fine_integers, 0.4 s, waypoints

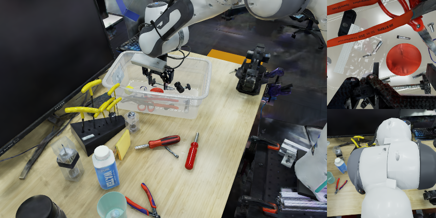R 623 -228 46, 0 0 -100, 99 -15 0, 71. Camera 294 579 690, 26 -70 -67, -94 -35 0
62265,-22849,4609,23770,20507,-47,7100

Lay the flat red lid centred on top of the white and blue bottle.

62782,-22789,3417,18348,25484,-106,7145
